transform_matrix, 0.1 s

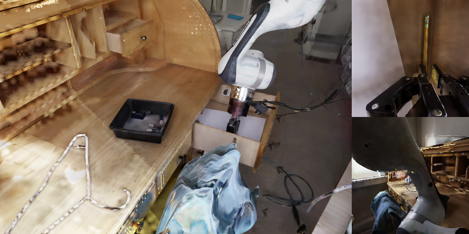R 482 -31 -128, -15 46 -87, -26 83 49, 17. Camera 148 613 525, 55 -58 -60, -73 -69 0
matrix: -0.955 -0.258 -0.145 0.482 -0.296 0.835 0.464 -0.031 0.001 0.486 -0.874 -0.128; gripper: 0.017

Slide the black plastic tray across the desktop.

matrix: -0.955 -0.260 -0.145 0.494 -0.298 0.837 0.458 -0.052 0.003 0.481 -0.877 -0.074
